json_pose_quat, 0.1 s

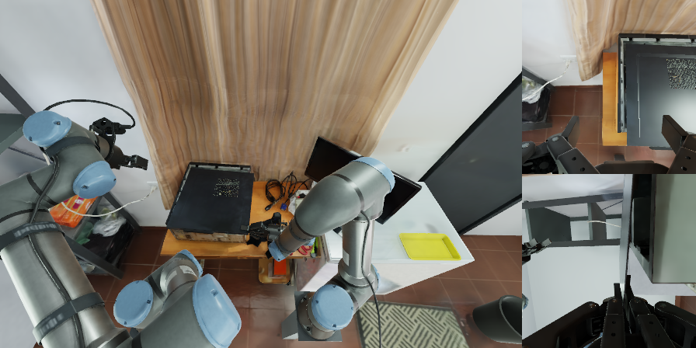R 308 -3 211, 7 99 10, -3 11 -99, 5. L 373 375 532, 46 0 -89, 1 -100 0, 88. Camera -108 -61 1075, 65 -2 -76, 1 -100 3
{"right": {"position": [0.308, -0.003, 0.211], "rotation": [0.742, -0.669, 0.038, -0.013], "gripper": 0.005}, "left": {"position": [0.373, 0.375, 0.532], "rotation": [0.001, -0.971, -0.003, -0.239], "gripper": 0.088}}

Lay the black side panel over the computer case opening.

{"right": {"position": [0.309, 0.001, 0.212], "rotation": [0.744, -0.667, 0.036, -0.015], "gripper": 0.000}}
